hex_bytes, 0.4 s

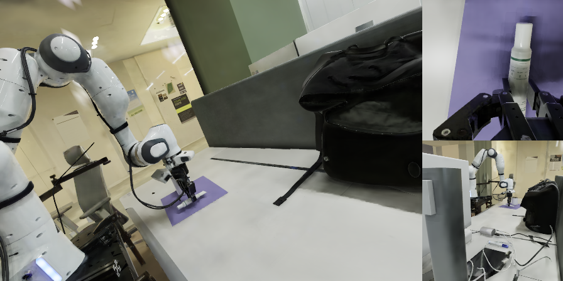R -249 388 850, 0 100 0, -58 0 82, 26. Camera 415, -9 21 97, 92 38 0

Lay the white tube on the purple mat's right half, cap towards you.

8047FE82A800800800FFB
